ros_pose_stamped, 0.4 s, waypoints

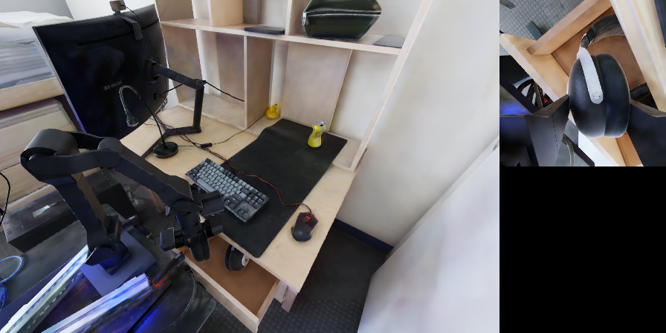R 182 -132 -13, 1 -1 -100, 82 -58 2, 49. Camera -6 -467 618, 63 42 -65, 56 -83 0
pose: {position: {x: 0.1821, y: -0.1317, z: -0.0133}, orientation: {x: 0.888, y: 0.460, z: 0.004, w: 0.008}}
gripper: {position: 0.0491}

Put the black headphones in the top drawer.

pose: {position: {x: 0.1839, y: -0.1207, z: -0.0242}, orientation: {x: 0.901, y: 0.430, z: 0.021, w: 0.051}}
gripper: {position: 0.0075}
